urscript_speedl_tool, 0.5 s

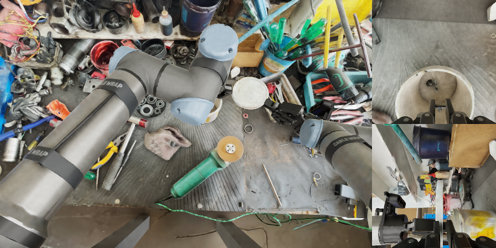R 255 648 239, -84 0 54, 0 100 -1, 13. L 71 673 265, 3 100 2, 100 -3 1, 16. Camera 793, 0 97 26, 100 0 0

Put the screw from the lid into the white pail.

speedl(in_tool([0.000, 0.000, 0.000, 0.00, 0.00, 0.00]), a=5) # right
rq_move(255) # right
speedl(in_tool([0.001, 0.001, 0.037, 0.00, 0.00, -0.01]), a=5) # left
rq_move(254) # left
